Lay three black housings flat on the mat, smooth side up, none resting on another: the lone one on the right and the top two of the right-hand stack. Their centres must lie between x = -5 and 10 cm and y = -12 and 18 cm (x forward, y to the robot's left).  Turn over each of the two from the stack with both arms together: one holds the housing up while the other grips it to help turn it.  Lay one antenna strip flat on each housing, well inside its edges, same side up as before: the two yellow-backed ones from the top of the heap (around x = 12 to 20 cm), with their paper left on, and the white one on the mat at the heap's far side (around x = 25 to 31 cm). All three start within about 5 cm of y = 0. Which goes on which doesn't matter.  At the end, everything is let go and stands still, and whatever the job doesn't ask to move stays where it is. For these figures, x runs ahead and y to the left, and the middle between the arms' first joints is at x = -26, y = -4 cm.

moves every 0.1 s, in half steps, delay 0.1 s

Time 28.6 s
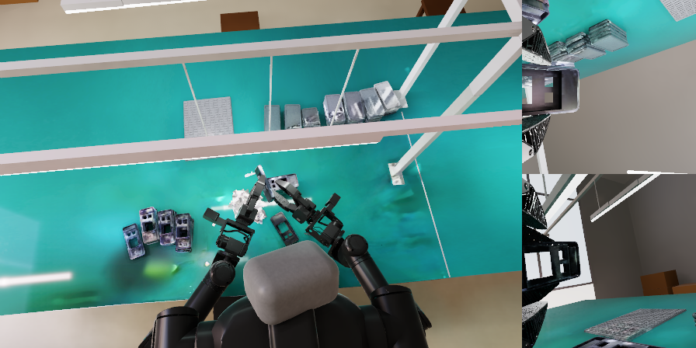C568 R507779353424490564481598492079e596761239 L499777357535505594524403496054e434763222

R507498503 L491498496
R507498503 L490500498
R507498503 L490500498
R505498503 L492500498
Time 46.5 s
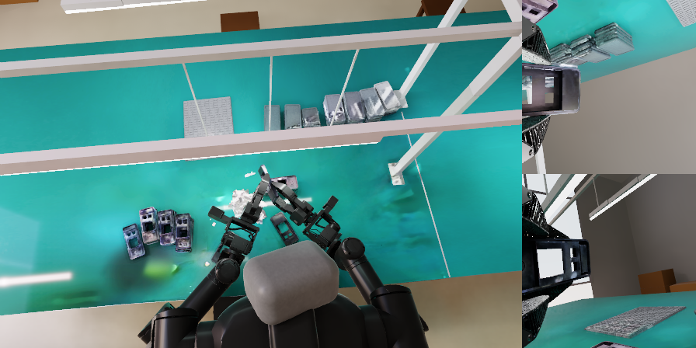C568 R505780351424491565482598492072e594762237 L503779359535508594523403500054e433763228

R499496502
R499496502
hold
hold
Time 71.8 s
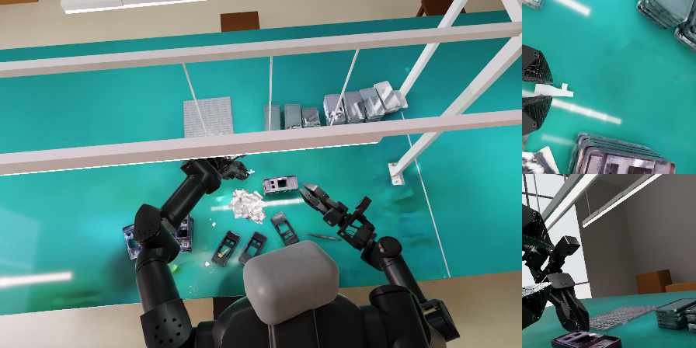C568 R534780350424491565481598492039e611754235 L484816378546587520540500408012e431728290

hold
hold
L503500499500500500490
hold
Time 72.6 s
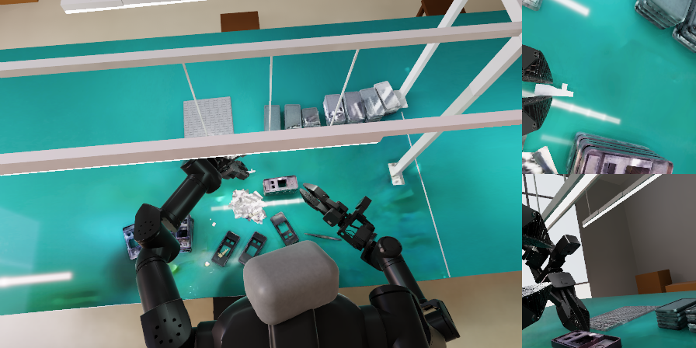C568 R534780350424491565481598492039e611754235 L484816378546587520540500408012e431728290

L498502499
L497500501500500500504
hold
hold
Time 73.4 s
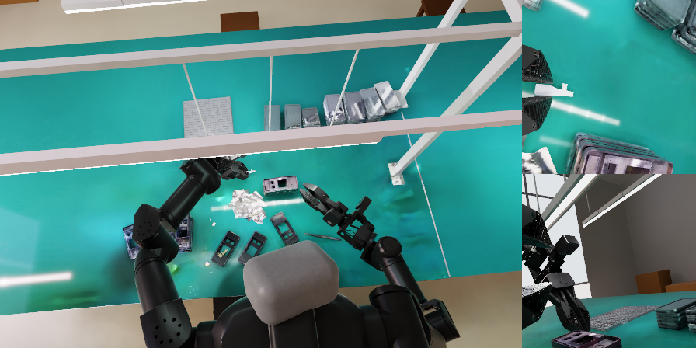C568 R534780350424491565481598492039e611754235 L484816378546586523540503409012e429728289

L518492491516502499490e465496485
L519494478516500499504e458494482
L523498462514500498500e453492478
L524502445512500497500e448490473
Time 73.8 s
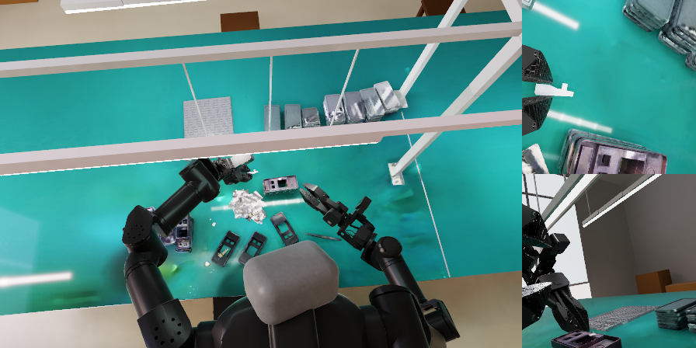C568 R534780350424491565481598492039e611754235 L488815375547582533541513410012e421727285

L521506428511498496490e446488470
L517510408507494494490e444486464
L511514388503492495504e443484462
L506516372497490496500e445482458
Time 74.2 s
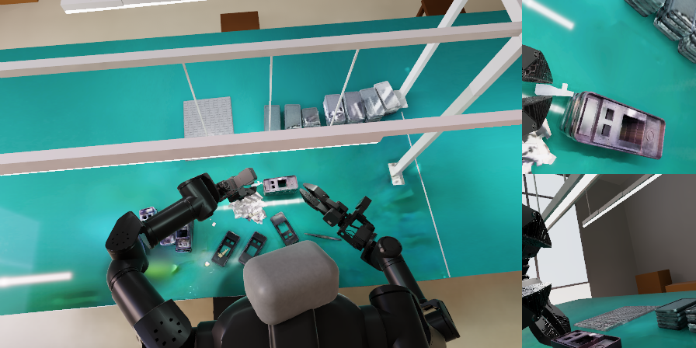C568 R534780350424491565481598492039e611754235 L491817359548578541547516413012e410725279

L501514359493488497500e447482457
L497510352490486498490e451482454
L490506349487484498490e453480454
L487500350485484499504e457480455
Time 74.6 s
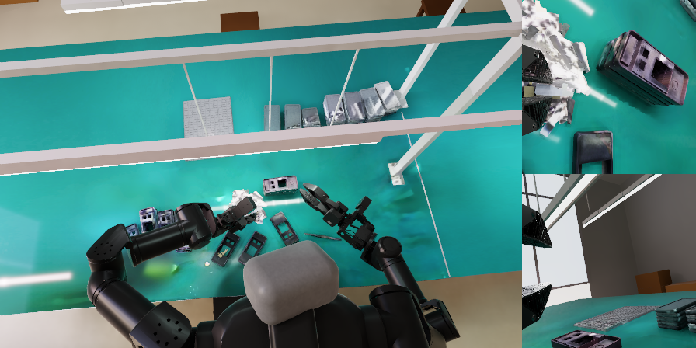C568 R534780350424491565481598492039e611754235 L490819331544580541558510419012e400721270

L482494356484484501500e463480456
L482490370486484502500e468482460
L485486387486486502500e474484466
L487486405488490503500e481488471
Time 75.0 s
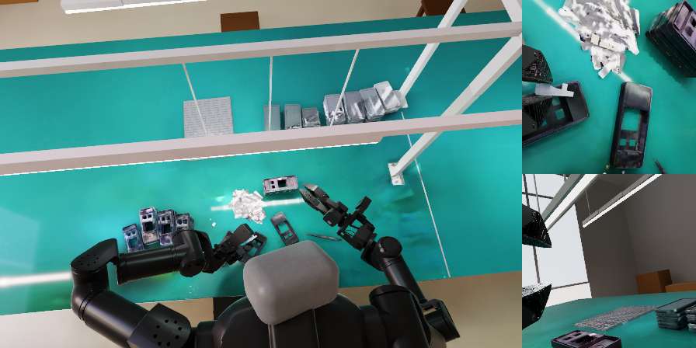C568 R534780350424491565481598492039e611754235 L486818305538585538567503426012e394718262

L491486431490492502500e486490478
L495492455493496501500e491494487
L500496482e496498494
L500498496
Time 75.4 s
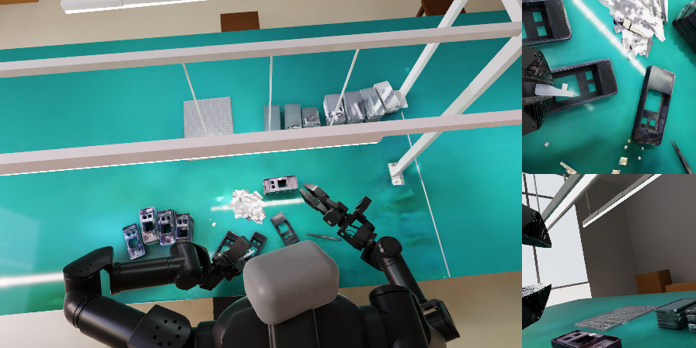C568 R534780350424491565481598492039e611754235 L485816295536587535570500429012e391716259

hold
hold
hold
hold
hold
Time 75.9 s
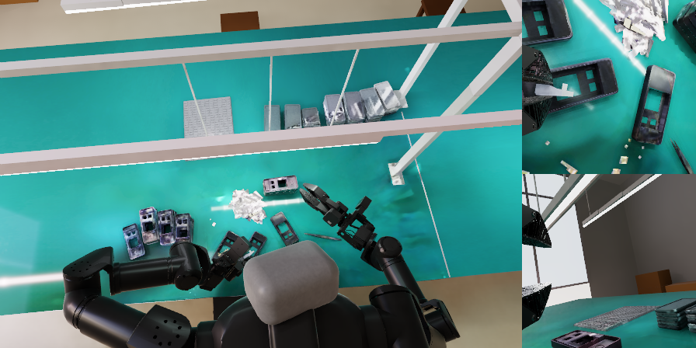C568 R534780350424491565481598492039e611754235 L485816295536587535570500428012e391716259

hold
L500498500502500501490
L499508502500500500504
L500516500
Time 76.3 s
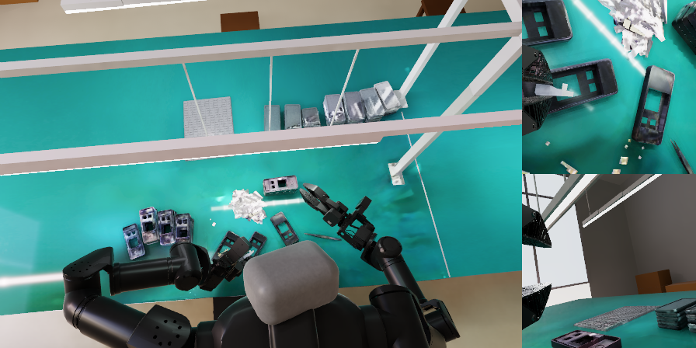C568 R534780350424491565481598492039e611754235 L485816295536587535570500428012e391717259

L499518502
L501514498500502500490
L500512500
L500512500500500500504
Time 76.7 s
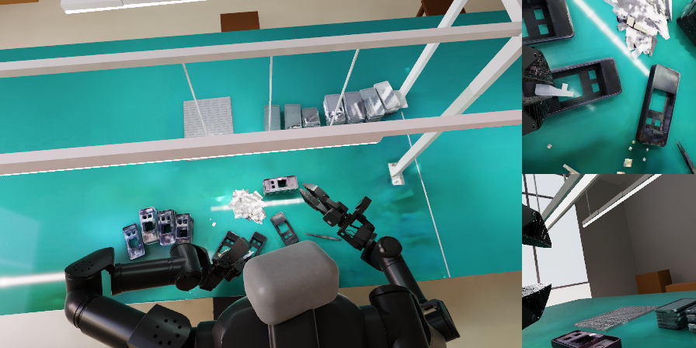C568 R534780350424491565481598492039e611754235 L484819295536587535569500428012e392717259

L503508499500500500514
L503504499500500500511
L503502499500500500508
hold
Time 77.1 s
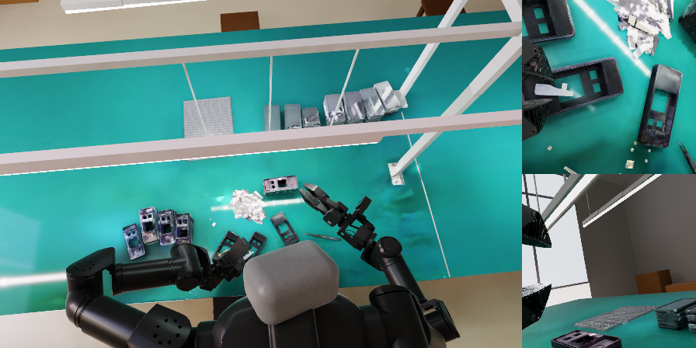C568 R534780350424491565481598492039e611754235 L484820295536587535569501428021e392718259

hold
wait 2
L503494499
L502486501
L502476501500500500495
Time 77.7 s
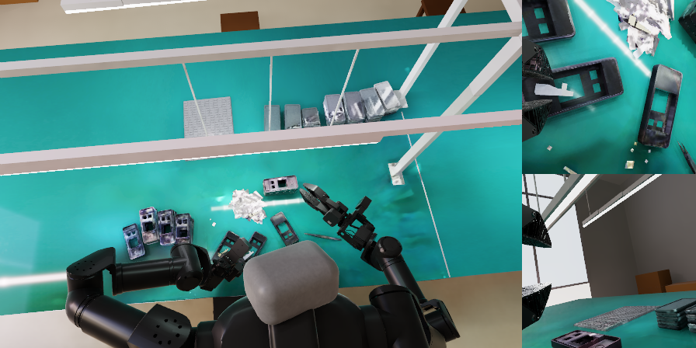C568 R534780350424491565481598492039e611754235 L485819295536587534569500428021e392717259

L497468505502500501495
L498468504
L497480505
L497490505
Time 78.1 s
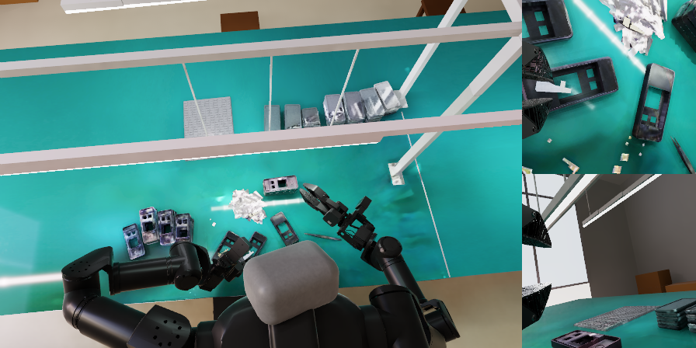C568 R534780350424491565481598492039e611754235 L485815295536587535569500428017e391716259

L498496504
L498496504
L498498504
L498498504
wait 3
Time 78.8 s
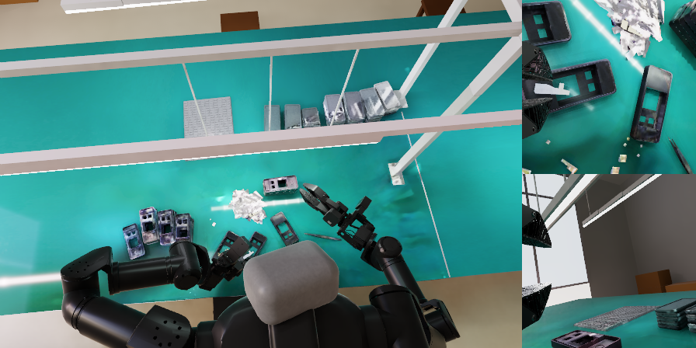C568 R534780350424491565481598492039e611754235 L484814295536587535569501428017e391716260

hold
L504502511501504498500e503502504
L514508540504514500500e514512518
L522518584509522504500e530528539
L535518616510528507500e546540553
L535514636507526508500e557548556
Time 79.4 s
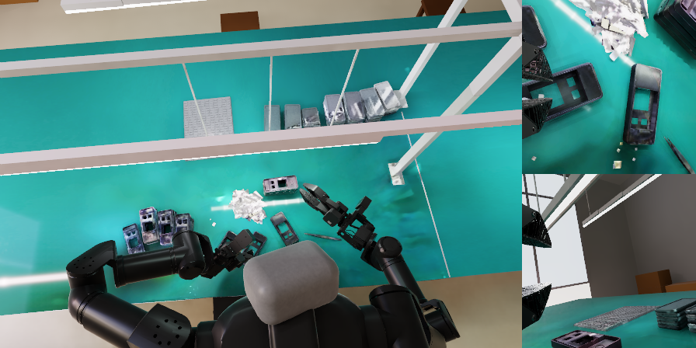C568 R534780350424491565481598492039e611754235 L488817308539587532557505418017e396720265

L531506641502516505500e564550552
L521500628496506505500e567548545
L514498602490498502500e562544536
L510496571487494498500e554536526
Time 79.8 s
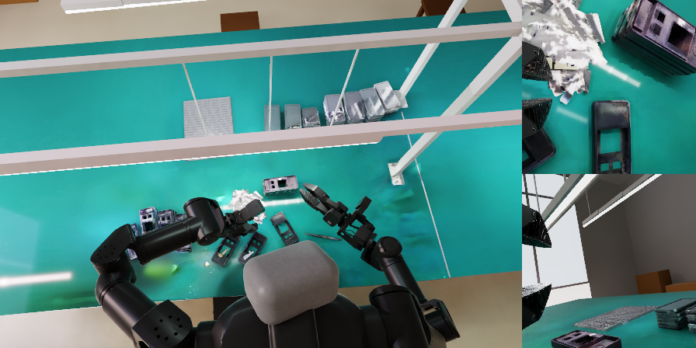C568 R534780350424491565481598492039e611754235 L492818332538589526549504413017e407728273

L507498541490494498500e535524515
L505500518496496500500e516512508
L503502504
L503504499
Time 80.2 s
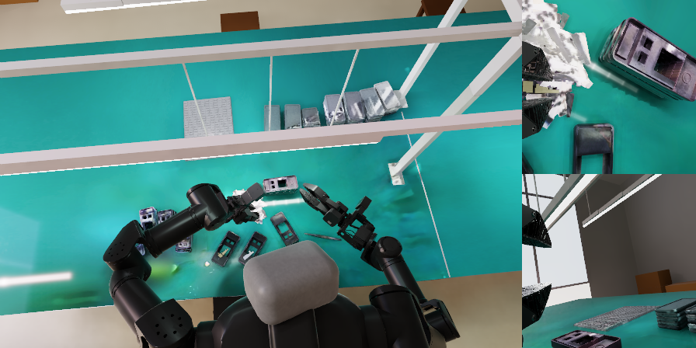C568 R534780350424491565481598492039e611754235 L492817338537590523552501414017e412731276

hold
hold
L503502499
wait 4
L504510502
L507520503
L510524502
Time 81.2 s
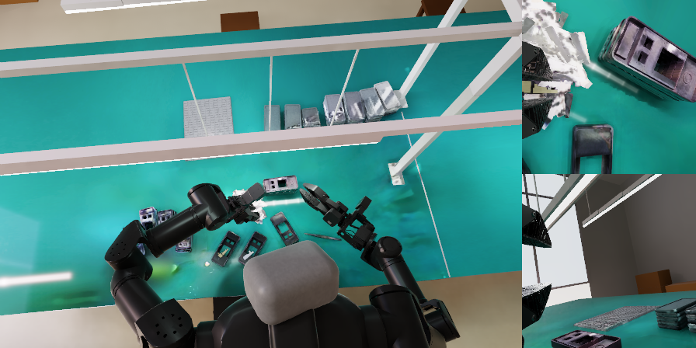C568 R534780350424491565481598492039e611754235 L493819338537590523552501415017e413732276

L509516500
L506512501
L505512503
L504510502
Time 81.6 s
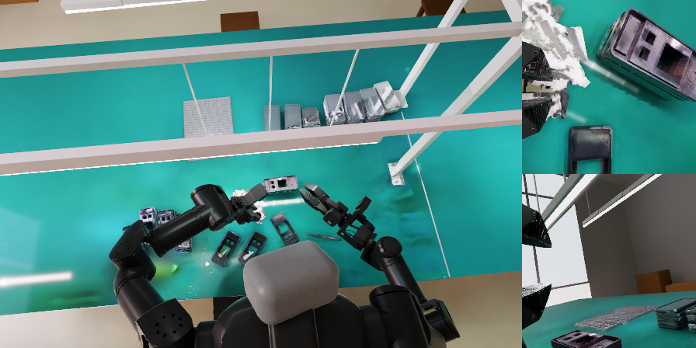C568 R534780350424491565481598492039e611754235 L494822339537590523552501415017e415733277

L503508499
L501506498500500500489
L499506497500500500489
L497506496500500500492
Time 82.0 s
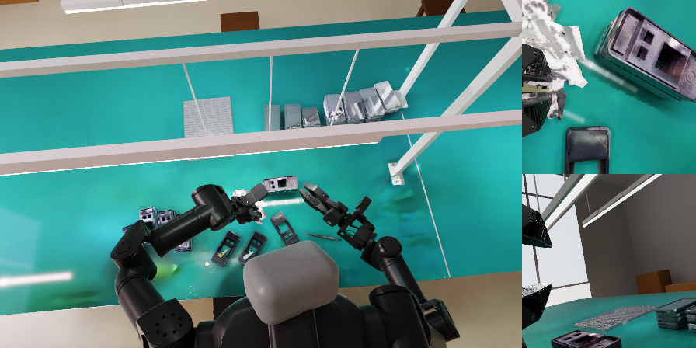C568 R534780350424491565481598492039e611754235 L495822339538590524552501415007e415734277

L495506496
L495506496
L495506496
L495506496
L495498496
L495490496
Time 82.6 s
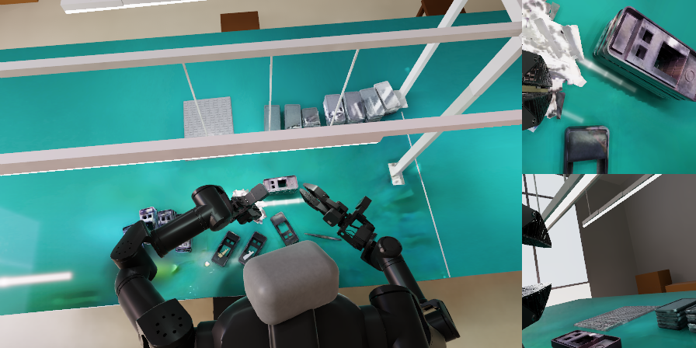C568 R534780350424491565481598492039e611754235 L495822339538589524552501415004e415734277

L495480497
L499470502
L503460508
L503460508
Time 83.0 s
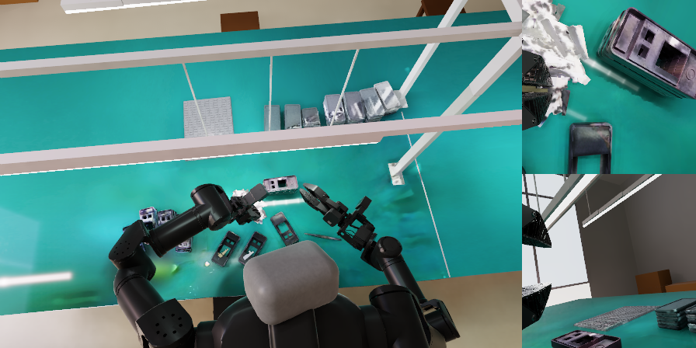C568 R534780350424491565481598492039e611754235 L495819337537590523552500415004e415733277

L501472507
L501484507
L500492504
L500492504
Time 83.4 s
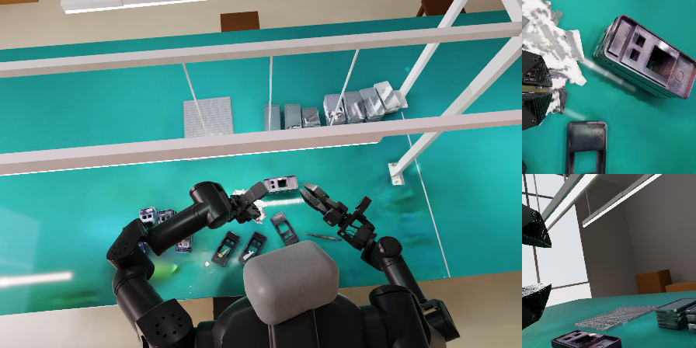C568 R534780350424491565481598492039e611754235 L494816338537590523552500415004e414732277

L502492505
L503492504
L503494504
L502498501
hold
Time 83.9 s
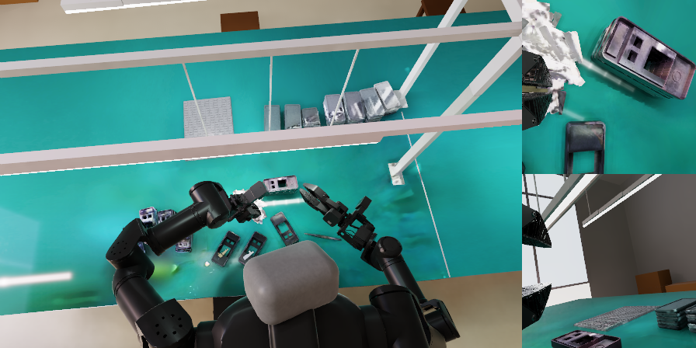C568 R534780350424491565481598492039e611754235 L495816338537590523552500415004e414732277

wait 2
L508500502501502498500e503498504
L528498507500510496500e510496511
L553496510502520492500e519494520
L580492509506530487500e528492529
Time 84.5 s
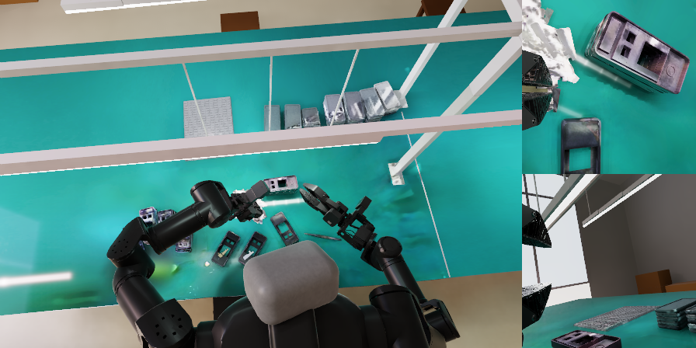C568 R534780350424491565481598492039e611754235 L500815340542588521546499411004e416731280

L592492497508542488500e533490533
L591494486506550492500e540486537
L584498471504558497500e545482541
L567504461505562503500e546478539
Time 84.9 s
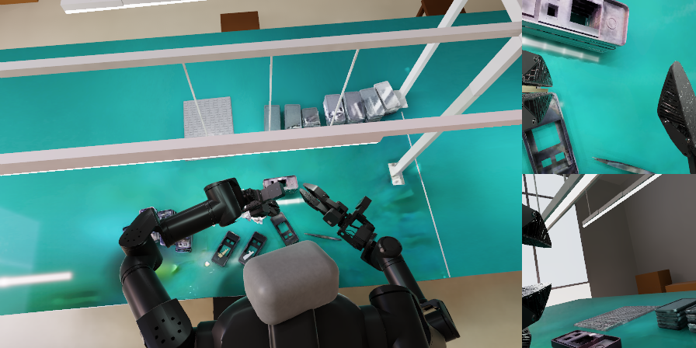C568 R534780350424491565481598492039e611754235 L518813337554584507512501401004e422728286

L545510453505564509500e543478536
L520516450502560514500e538478531
L501516456501552516500e534480525
L489516466501542516500e525484518
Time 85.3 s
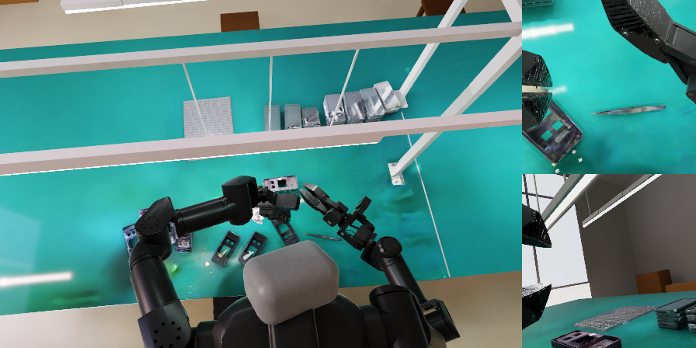C568 R534780350424491565481598492039e611754235 L524815327546588487470502405004e429724292

L489512481501526512500e516490512
L496506494500510504500e508496506
hold
hold
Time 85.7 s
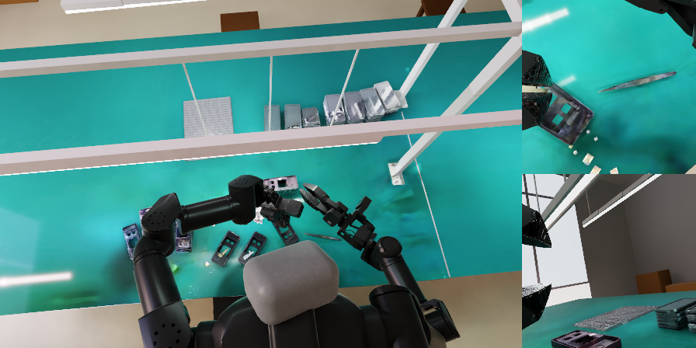C568 R534780350424491565481598492039e611754235 L523816325540590483460500408004e432723294

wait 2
L500512500
L498524499500502500500
L497522496
L497516496
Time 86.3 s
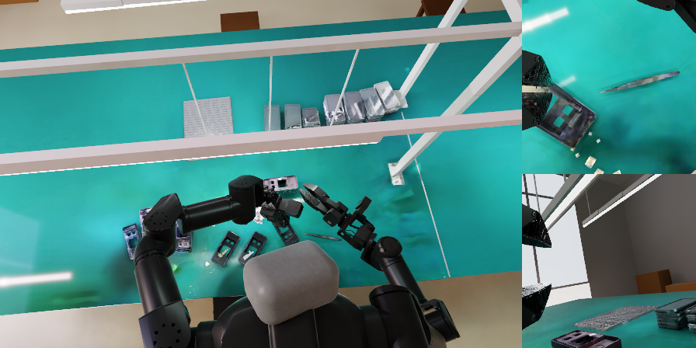C568 R534780350424491565481598492039e611754235 L522819325540590482459500409004e433724294

L500510500
L501508498500500500512
L501504498500502500512
L501502498500502500510
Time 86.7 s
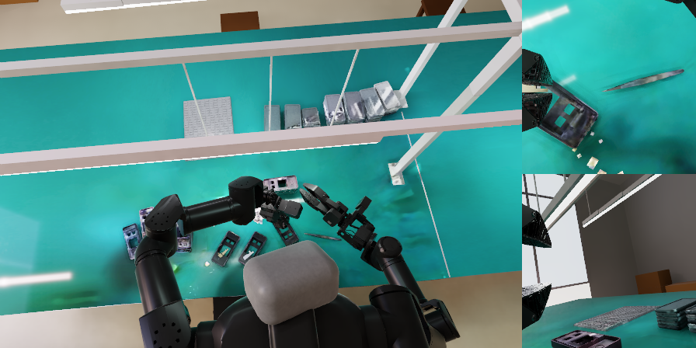C568 R534780350424491565481598492039e611754235 L522820325540590482458500409012e433724293

hold
hold
hold
hold
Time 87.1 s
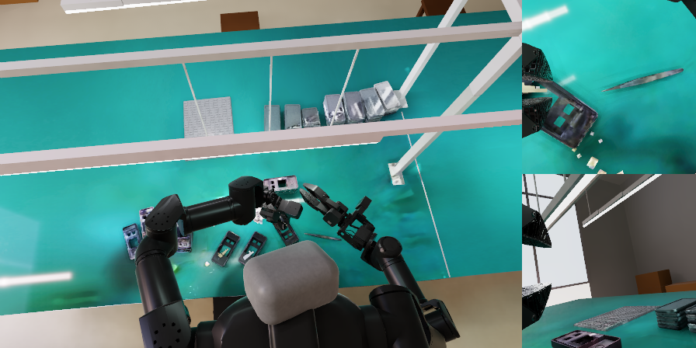C568 R534780350424491565481598492039e611754235 L522820325540590482458500409016e433724293

hold
L500492500
L500482500
L500470500501500498524
L500464504501498498524
L500464504500498500519
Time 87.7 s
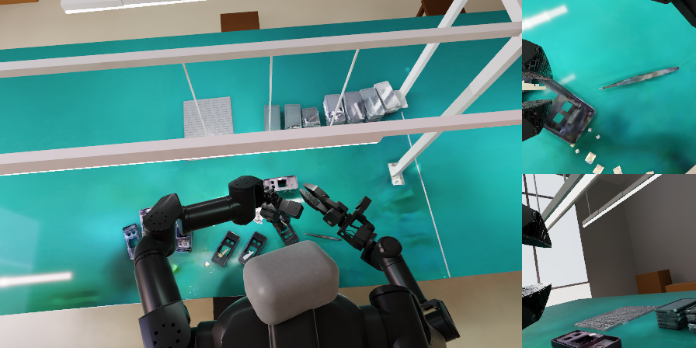C568 R534780350424491565481598492039e611754235 L522816325540590482458500409033e432723294

L503464504501500498508
L501464503
L498464504
L500468504
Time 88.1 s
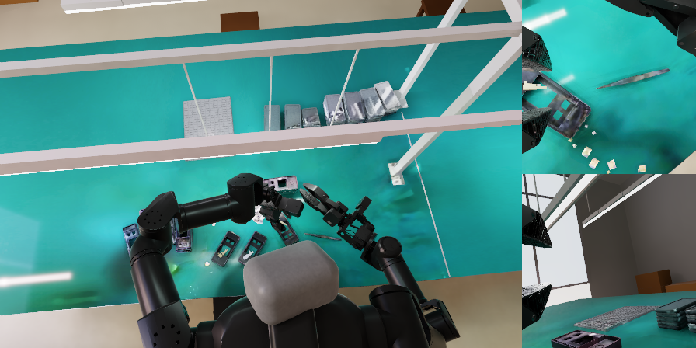C568 R534780350424491565481598492039e611754235 L522810324540590481458500409040e430720294

L500480504
L500492504
L499496502
L499496502
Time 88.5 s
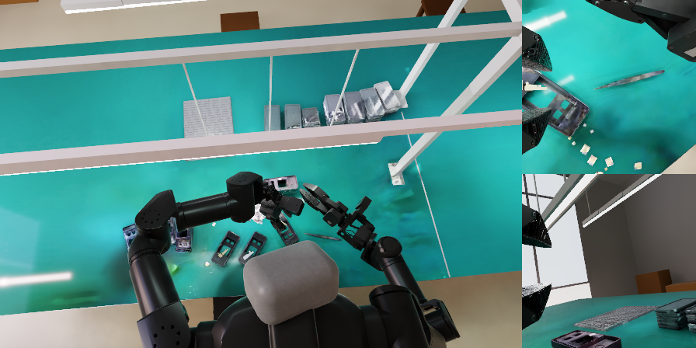C568 R534780350424491565481598492039e611754235 L522808325540590482458500409040e430719294

L501496503
L501496503
L501496503
hold
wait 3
